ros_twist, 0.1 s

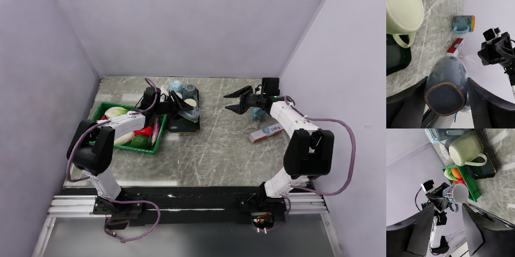R 409 -173 216, 52 67 -52, -53 -22 -82, 49. L 385 13 173, 46 -80 -39, 3 -42 91, 65. Camera -124 9 863, 51 -3 -86, -2 -100 2

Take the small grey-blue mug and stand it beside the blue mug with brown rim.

right_twist: {linear: {x: -0.020, y: 0.055, z: 0.012}, angular: {x: 0.25, y: 0.04, z: -0.05}}
right_gripper: {position: 0.050}
left_twist: {linear: {x: -0.007, y: -0.002, z: 0.020}, angular: {x: -0.27, y: 0.06, z: 0.02}}
left_gripper: {position: 0.024}
